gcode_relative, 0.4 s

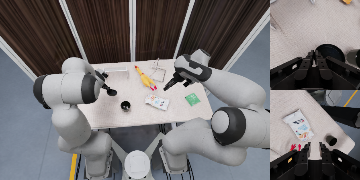R 349 -232 242, -8 48 -87, -60 68 43, 22. L 458 187 100, 15 -38 -91, -64 -74 20, 4. Camera -192 21 1113, 52 -4 -85, -7 -100 0

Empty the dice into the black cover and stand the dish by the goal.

T1 G91 G1 X0.0 Y0.0 Z0.0 A0.0 B0.0 C0.0 S21.9
T2 G91 G1 X29.7 Y-8.1 Z-10.4 A-5.5 B-10.3 C-5.1 S0.5
